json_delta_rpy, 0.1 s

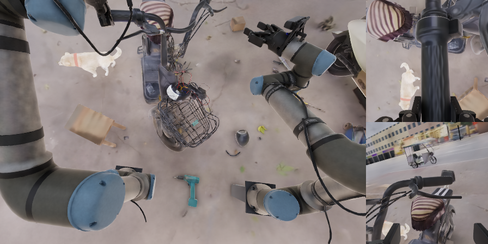R 689 -184 940, 69 71 -12, 68 -70 -23, 87. L 523 318 1095, 39 24 -89, -84 -30 -45, 37. Camera 72 9 1457, 31 8 -95, 11 -99 -5

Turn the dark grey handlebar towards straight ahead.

{"left": {"position": {"x": 2.6, "y": 5.6, "z": -1.0}, "rotation": {"roll": -0.3, "pitch": 0.2, "yaw": -1.1}, "grip": 0.00}}
